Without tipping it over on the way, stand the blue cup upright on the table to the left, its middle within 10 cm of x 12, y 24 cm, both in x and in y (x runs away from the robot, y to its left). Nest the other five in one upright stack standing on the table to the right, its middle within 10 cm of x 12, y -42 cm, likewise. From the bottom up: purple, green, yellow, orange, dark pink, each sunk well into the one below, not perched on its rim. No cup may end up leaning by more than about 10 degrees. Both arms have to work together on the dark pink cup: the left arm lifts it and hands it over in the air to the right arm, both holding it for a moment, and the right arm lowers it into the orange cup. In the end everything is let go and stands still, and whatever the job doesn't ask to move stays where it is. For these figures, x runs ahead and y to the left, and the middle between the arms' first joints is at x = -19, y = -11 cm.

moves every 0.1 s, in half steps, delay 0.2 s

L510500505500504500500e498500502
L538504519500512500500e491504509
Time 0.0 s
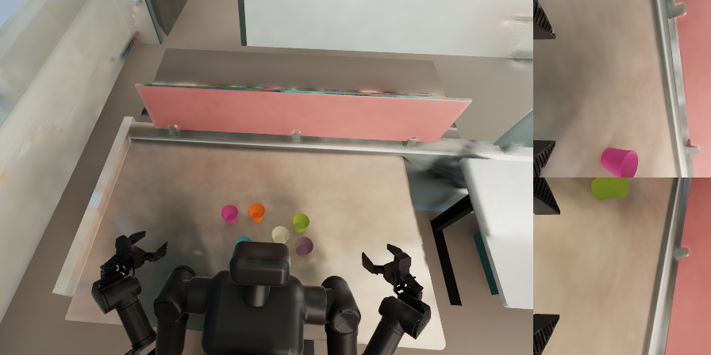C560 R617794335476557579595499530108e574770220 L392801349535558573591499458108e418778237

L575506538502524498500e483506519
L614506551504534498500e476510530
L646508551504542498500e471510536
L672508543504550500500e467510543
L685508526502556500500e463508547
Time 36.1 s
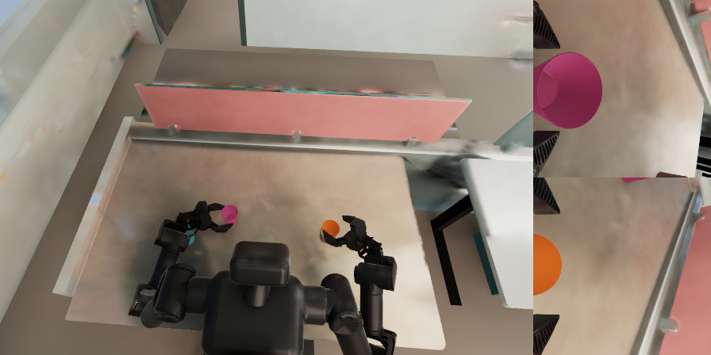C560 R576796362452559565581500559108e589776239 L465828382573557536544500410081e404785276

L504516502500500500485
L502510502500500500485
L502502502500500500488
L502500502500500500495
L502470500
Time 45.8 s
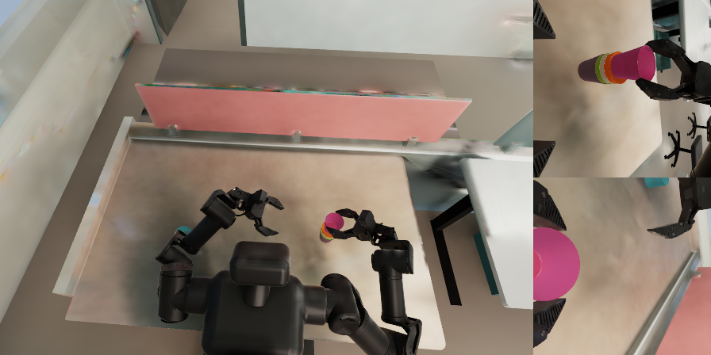C560 R575793361432559545555500583080e607768247 L527788357580557480476500403109e420781316

R498546500
R498534496498502500514
R498516498500500500512
R498502500500500500526
R500500500500500500520
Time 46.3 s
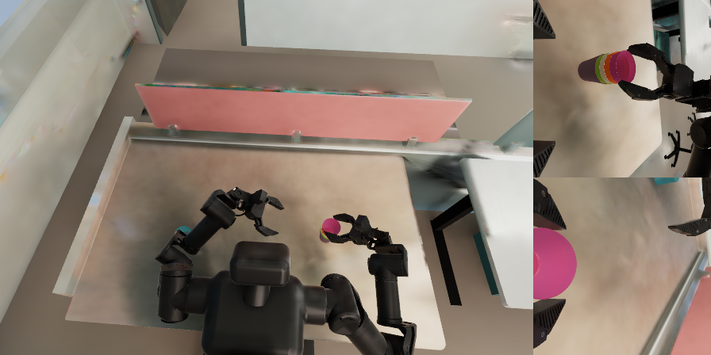C560 R575800361433559545555499583088e605769246 L527788357580557480476500403109e420781316

R500450500500500500514
R500404500500500500506
R502424504
R502472504
hold
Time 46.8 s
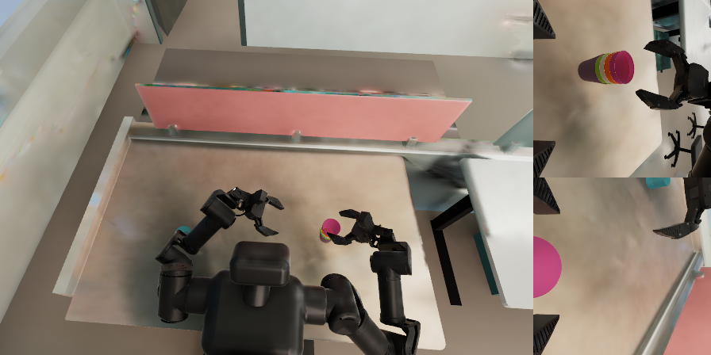C560 R575788361433559545555500583108e607768247 L527788357580557480476500403109e420781316

hold
hold
hold
hold
hold
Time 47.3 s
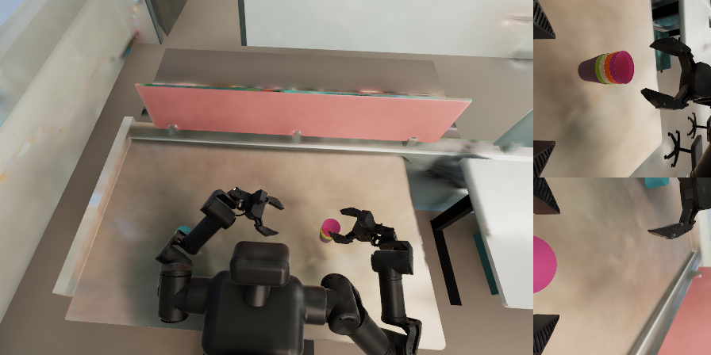C560 R575788361433559545555500583108e607767247 L527788357580557480476500403109e420781316

hold
hold
hold
hold
hold
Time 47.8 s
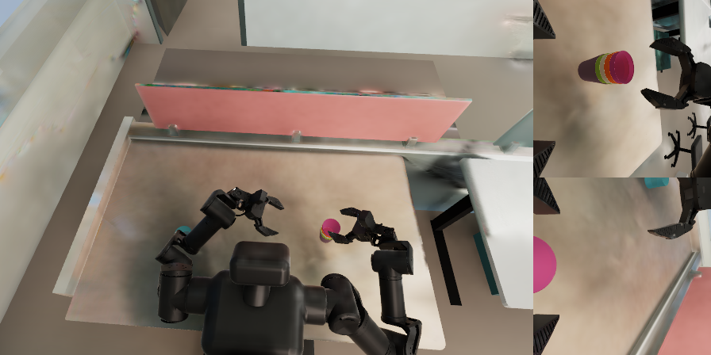C560 R575788361433559545555500583108e607767247 L527788357580557480476500403108e420781316

hold
hold
hold
hold
hold
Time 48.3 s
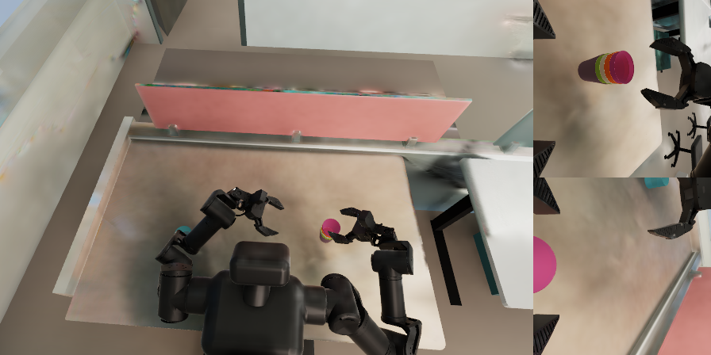C560 R575788361433559545555500583108e607767247 L527788357580557480476500403108e420781316

done
